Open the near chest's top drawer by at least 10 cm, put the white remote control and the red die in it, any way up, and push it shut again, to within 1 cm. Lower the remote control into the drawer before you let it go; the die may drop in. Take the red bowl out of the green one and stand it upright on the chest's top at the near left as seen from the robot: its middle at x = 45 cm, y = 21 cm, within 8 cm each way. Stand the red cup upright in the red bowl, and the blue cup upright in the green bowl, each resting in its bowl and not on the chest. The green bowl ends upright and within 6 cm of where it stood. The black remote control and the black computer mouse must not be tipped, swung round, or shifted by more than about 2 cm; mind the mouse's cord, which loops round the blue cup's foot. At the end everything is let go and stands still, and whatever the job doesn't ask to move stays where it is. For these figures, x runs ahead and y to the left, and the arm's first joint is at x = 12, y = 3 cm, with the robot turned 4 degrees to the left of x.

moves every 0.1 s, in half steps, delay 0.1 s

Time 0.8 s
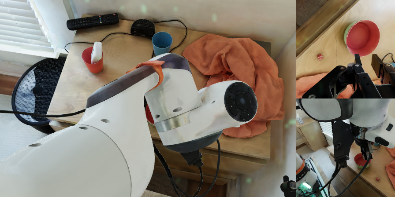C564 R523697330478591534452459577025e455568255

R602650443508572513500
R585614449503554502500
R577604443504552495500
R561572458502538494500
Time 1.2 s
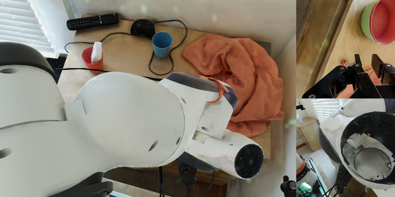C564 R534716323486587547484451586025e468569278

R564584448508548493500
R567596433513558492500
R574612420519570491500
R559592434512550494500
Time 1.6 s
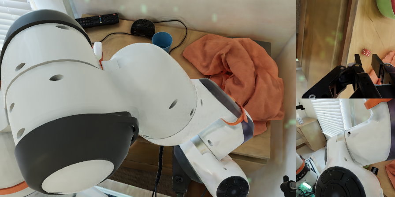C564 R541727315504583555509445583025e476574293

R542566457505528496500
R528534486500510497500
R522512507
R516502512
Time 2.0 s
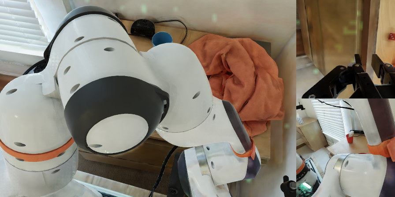C564 R544735309511583555518444581025e483581301

R513498510
R508498503
R504500498
hold
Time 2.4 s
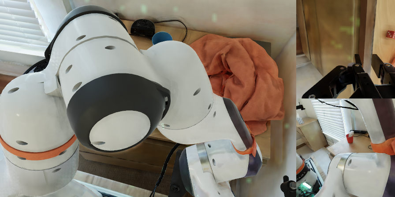C564 R546735310512582556518443580025e484581302

hold
hold
hold
R501536506
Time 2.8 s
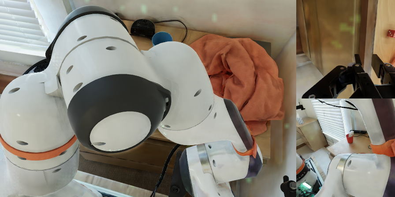C564 R546735310512582556518443580025e485582303

R500570510
R502584514
R502588514
R507572518
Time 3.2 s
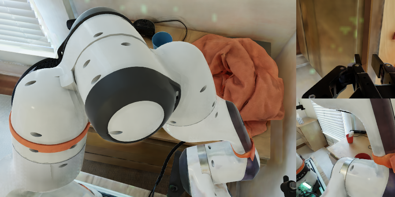C564 R546743312513581557518442579025e488587307

R512552521
R511534518
R510522513
R508518506
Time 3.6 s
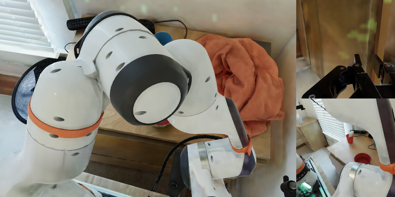C564 R546750315512582556518443580025e492594313

R506516502
R506512499
R500500500
hold
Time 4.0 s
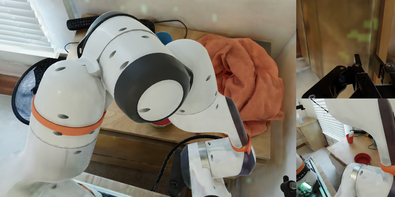C564 R547751315512582556518443580026e493595314

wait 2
R499504482496500502500
R495506464492498501500
R489506437485498504500
R485504412478498506500
R479504387471500506500
R472502373467502508500
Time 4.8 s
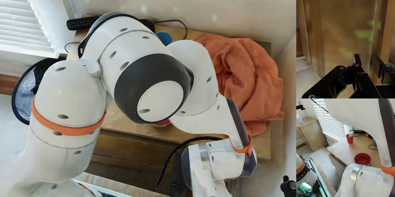C564 R547751311511584553516445582026e493595314

R467502366463502510500
R466494385468500509500
R471488399470500510500
R471484404473502510500
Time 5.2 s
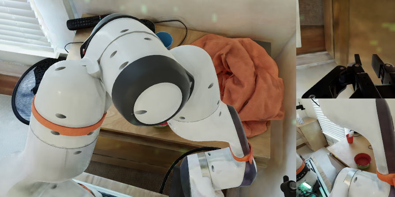C564 R543753292509592538518461590026e493594313

R477484433480502507500
R483484463488502506500
R486486485494502505500
R489486494494502505500
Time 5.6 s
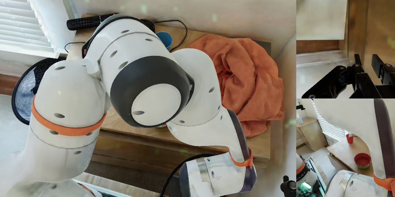C564 R542752285508594532518467593026e493594312

R491486496495502504500
R491486496496502505500
R491486498
R494486501
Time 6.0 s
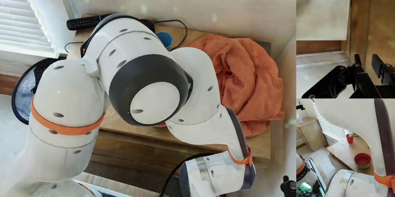C564 R541752284506595530519470593026e493594313

R498488503
R498492503
R500496503
hold
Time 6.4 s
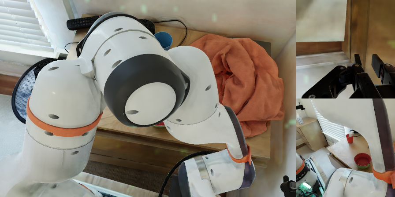C564 R540750284506595530520469593026e492592312

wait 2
R501504498
R501504498
R501504498
R501504498
R501504498
R501504498
R509484534512500497508
R516464572528500493508
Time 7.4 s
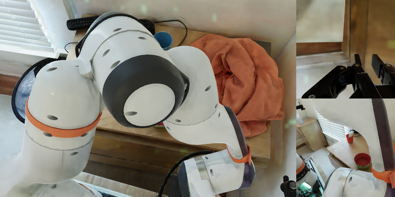C564 R540750284506595531520469593027e491591311

R525462608540500490506
R532466631548500488500
R534484635547502487500
R536504629542502487500
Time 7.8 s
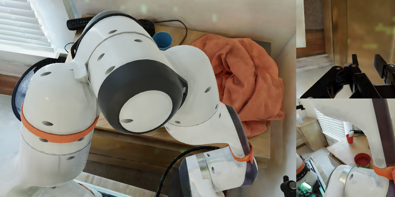C564 R543747300508587548519452585034e491590309

R530518597530500490500
R524530568519500491500
R519534539508500493500
R517534525504500495500
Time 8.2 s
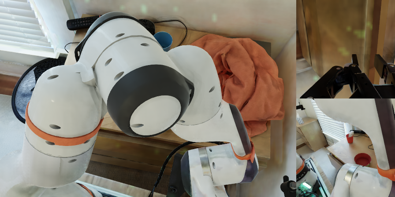C564 R545748313511581558518441579034e493591309

R514530515
R513526512
R514528508504500495500
R512532507504500495500
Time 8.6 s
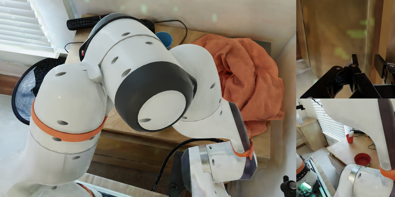C564 R546750314511581557518442579034e494594311

R511528506504500495500
R511522506504498495500
R511516506504498495500
R511514506502500494500
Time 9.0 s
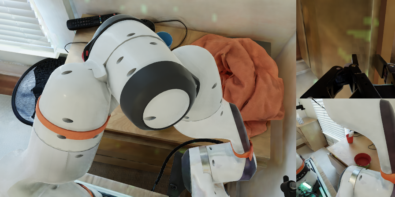C564 R546752314511581558518441579034e495595312

R511514506
R509514504
R506514505
R500500500500500500500
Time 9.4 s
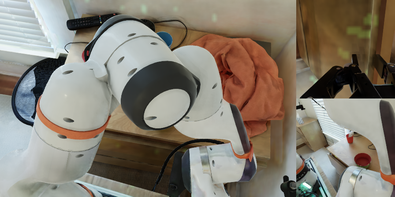C564 R546752315512581558518441579034e495596312

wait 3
R502500501
R505500504501498498500
R505504506
R504510508
R504510505
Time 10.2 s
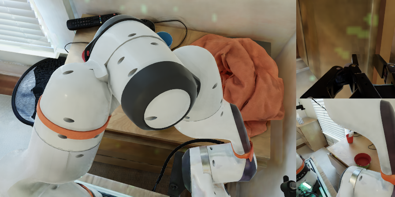C564 R547752315512580558517440578034e495596312

R502508504
R499504482492500501500
R496502462483502503500
R488500429472502504500
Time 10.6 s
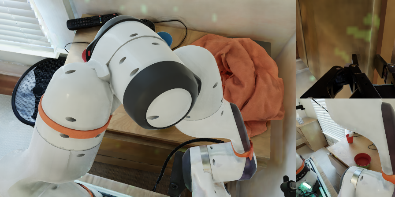C564 R547753315511581558517441579034e495596313

R481498394460502507500
R473498365450502510500
R469496347447504511500
R470496359454506508500
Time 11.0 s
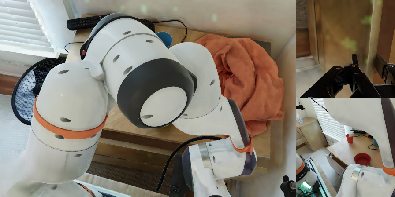C564 R545753305508589545517454587034e494594312

R473496378462506507500
R479498415475504507500
R482496447484504505500
R486496472489502504500
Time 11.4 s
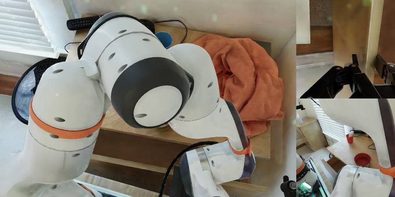C564 R543753292507594533519466592034e493593312

R489496484492502504500
R490496487493502502500
R490496487493502502500
R490496487495502504500
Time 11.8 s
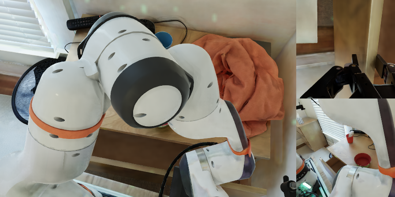C564 R543753292507595532519467593034e492593312

R490496487
R490496487
R493498490
R492498494
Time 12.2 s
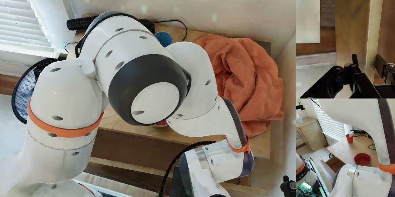C564 R542752290506595530520469593034e492593313

R496498499
R496498505
R498498506
R500498507
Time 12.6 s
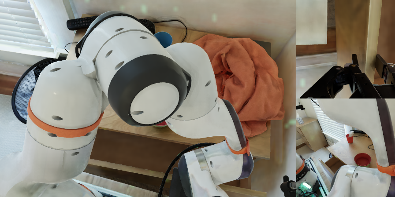C564 R542752289506595529521470593034e492593313

R500498507
R501500508
R502500507
R504500508
R504500508
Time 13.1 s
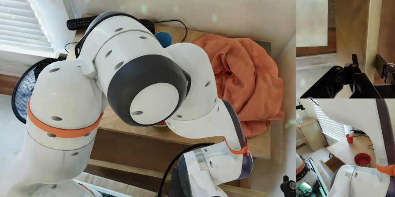C564 R541752289505595529521470593034e492593312

R505498506
R508498506
R509498504
R508498503
R508498503
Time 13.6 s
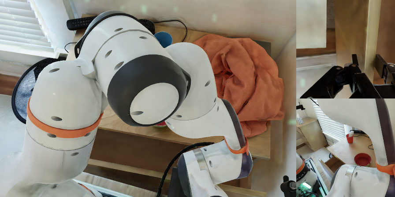C564 R541752290505595530520470593034e492593312

R506500502
R507500500
R506500499
hold
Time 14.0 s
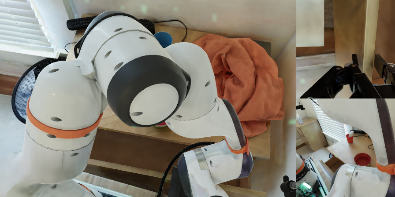C564 R542752290506595530520469593034e492592312

hold
hold
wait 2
R498460499
R497420498498498499500
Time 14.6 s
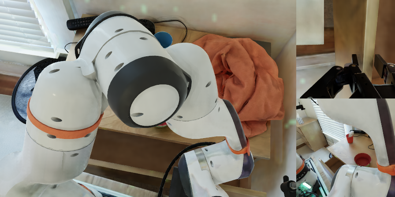C564 R542752290506595530520469593034e490590310

R483382520497486498500
R462356549498478499500
R433352594498462499500
R410358625500450500500
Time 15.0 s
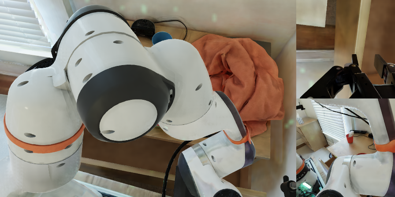C564 R542737291503597525507475597034e481580299

R394370643503444500500
R385378649503440500500e384440253
R379384654503434500500e395464288
R374384660504430498500e402480330
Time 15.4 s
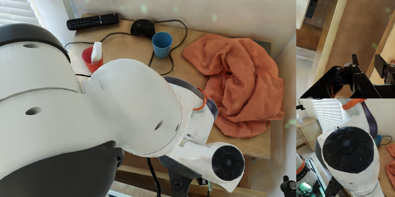C564 R531722308494597523480477595034e466569277

R369392667502426497528e414490377
R365408659502428501528
R366438640499434504524
R369462627494438508515
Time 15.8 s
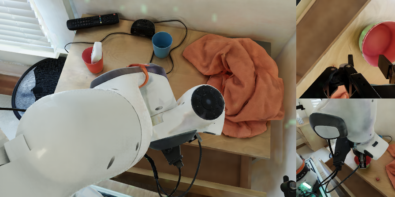C564 R515706335489597523444475579056e457567262

R372480626493438510505
R376488630493436510500
R377496633493434510500
R380504635493434510500
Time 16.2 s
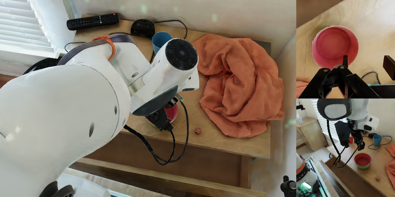C564 R497700354482596519422474557061e456567264

R380510638490434510500
R382514639490436510500
R384516640490436507500
R384518643490434507500
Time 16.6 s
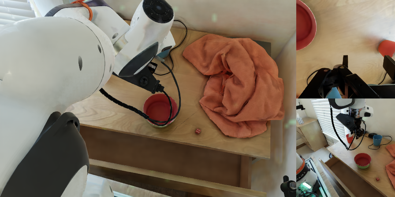C564 R480696375475596513408472528061e456567277

R383518645490434507500
R382520646491434508500
R417524605490454507500
R450530565491472506500
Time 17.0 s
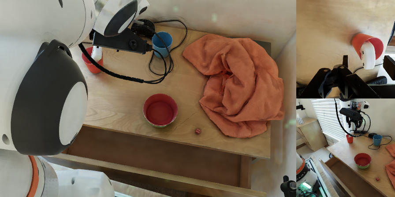C564 R464694395471596504404471497061e454569292

R478532526489488504500
R489528504491496506500
R488522496491498506500
R486518495491498506500
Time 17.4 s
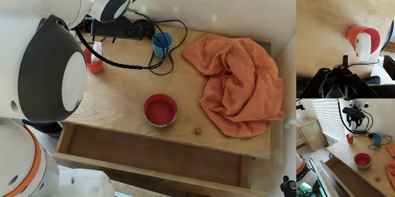C564 R462696398471596501405471493061e453572299

R488518496492500504500
R490514500
R493510502
R496504502
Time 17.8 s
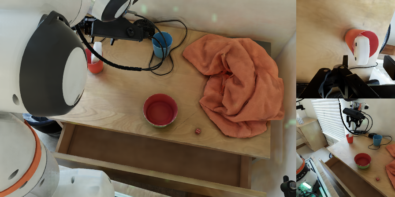C564 R461698398469595498405469494061e453573301

hold
hold
R500496497
R500496497
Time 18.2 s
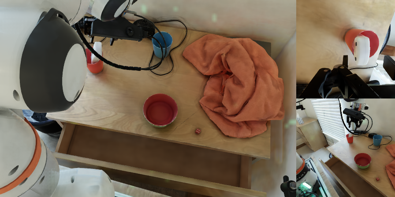C564 R461699398469595498405469494061e452573302

R498498496
R498498496
R498498496
R498498496
R498498496
R482536497
R466574499
R463596500
R468606503
R484582505
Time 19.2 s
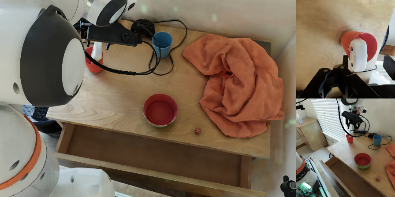C564 R455707397468595497405468496061e451574305

R497552508502496497500
R506526509504496498500
R509512512505496496500
R509506512507496498460
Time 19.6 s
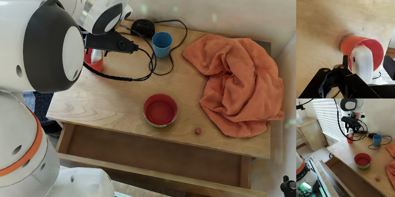C564 R454712397468595496405468496061e450576309

R509506512505496496460
R506508509504496498460
R504508505503498500460
R502508501500498500462
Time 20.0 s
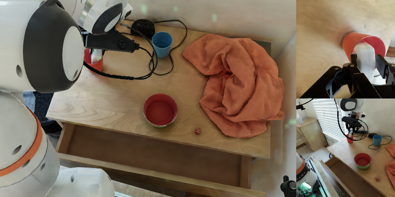C564 R455712398469595498405469494028e450576309

R502506501500500500472
R502506501500500500472
R502506501500500500472
R502506501
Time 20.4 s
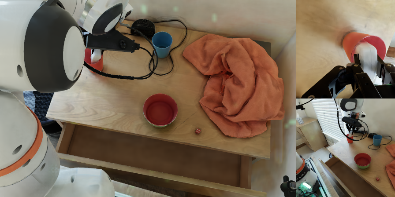C564 R455712398469595498405469493028e451576309

R500506500
R500506500
R500506500
R500452500
R500396500
R501342498
R500296490
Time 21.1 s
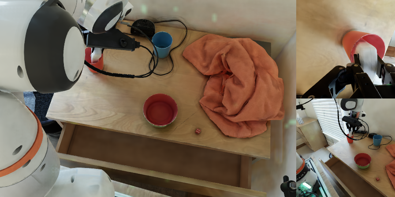C564 R455708400470595499405470492028e451575306

R522298447498508503490
R544320401496512505490
R572386349495516506490
R585444314494516508490
